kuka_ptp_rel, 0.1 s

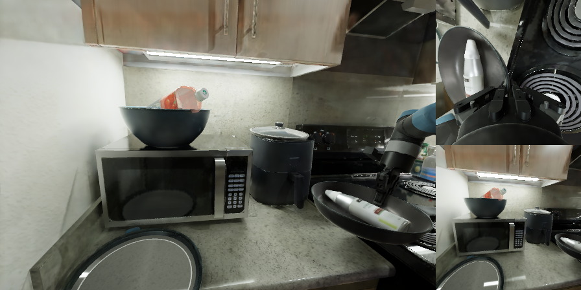R joints -234 -77 106 -100 -77 -58, 418 -259 138, -1 39 -92, 2 -92 -39, 7. Camera 178 456 417, 88 -43 -22, -43 -90 3

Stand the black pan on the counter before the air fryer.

PTP_REL {A1 1.48, A2 -1.80, A3 2.73, A4 -2.20, A5 1.42, A6 4.68}
GRIP(0.0)
